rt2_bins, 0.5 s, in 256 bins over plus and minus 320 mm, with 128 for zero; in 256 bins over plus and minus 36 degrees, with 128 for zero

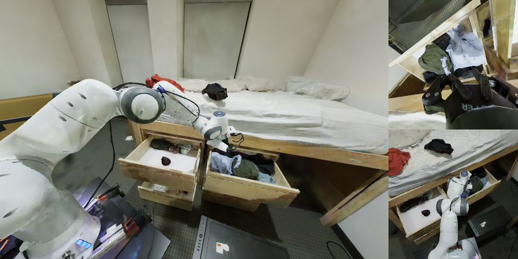R 751 -341 -315, 35 -16 -92, 21 97 -9, 61. Camera 54 -431 201, 78 40 -48, 48 -87 6

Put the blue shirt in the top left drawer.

0 139 119 90 125 118 125 80
